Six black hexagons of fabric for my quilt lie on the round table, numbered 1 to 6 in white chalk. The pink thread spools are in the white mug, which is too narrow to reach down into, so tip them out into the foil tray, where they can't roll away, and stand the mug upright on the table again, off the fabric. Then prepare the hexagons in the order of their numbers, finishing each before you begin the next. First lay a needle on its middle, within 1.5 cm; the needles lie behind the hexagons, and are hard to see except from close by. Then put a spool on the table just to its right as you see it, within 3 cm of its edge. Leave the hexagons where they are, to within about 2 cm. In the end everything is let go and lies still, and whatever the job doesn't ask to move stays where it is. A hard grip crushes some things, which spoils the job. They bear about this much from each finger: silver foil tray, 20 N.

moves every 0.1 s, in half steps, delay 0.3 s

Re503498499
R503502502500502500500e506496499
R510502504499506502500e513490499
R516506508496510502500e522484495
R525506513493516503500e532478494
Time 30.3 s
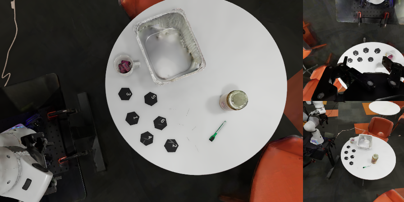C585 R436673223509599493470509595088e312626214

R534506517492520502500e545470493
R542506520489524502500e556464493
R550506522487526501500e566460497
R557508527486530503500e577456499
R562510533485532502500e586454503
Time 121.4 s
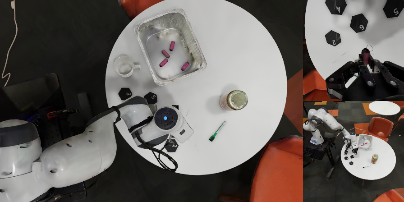C585 R529773249518598498505501600019e426641223

R497530430503496495490
R499532419502494494490
R500526433502496494490
R500526429503496492490
R502528426503494492490e502518449
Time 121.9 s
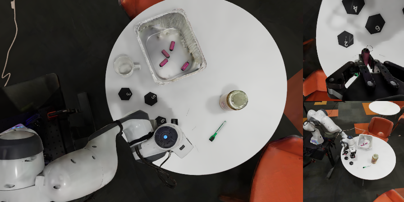C585 R528777235517598499503501600019e427643216

R503532417502494494490
R504526434502494494490
R509538442503494492490
R511548453503494492490
R512556455503496492490
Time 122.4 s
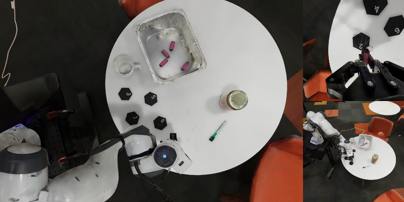C585 R527783218517599499501501600019e428646209

R512550463503496492490
R513550475503498492490
R514546485500498493490
R513542494500498493490
R512536496500498493490
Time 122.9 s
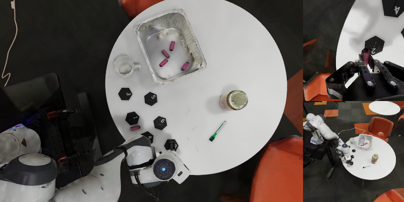C585 R527792211517599501499500600019e430652203

R512530496498498492490
R513526494498498492490
R512522496498498492490
R512522496498498492490
R512522496498498492490
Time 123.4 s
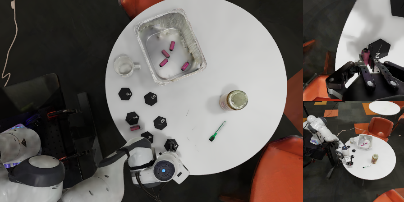C585 R527798210517599501499499600019e432657202

R509518496497498493490
R509512496497498493490
R509506496498498492490
R509504496498498492490
R509502494498500492490
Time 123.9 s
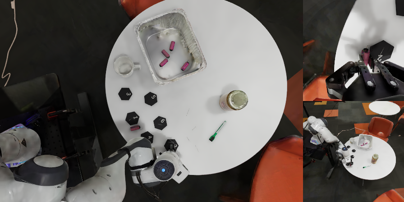C585 R528801210517599502499499600019e433659202

R505502496
hold
hold
hold
hold
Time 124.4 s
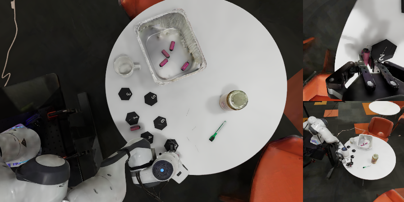C585 R529802210520598501497500600019e433660202

hold
R496498500
R496498500
R496498500
hold
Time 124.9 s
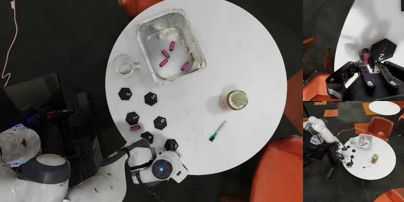C585 R529802210521598501498499600019e434660202

hold
hold
hold
hold
hold
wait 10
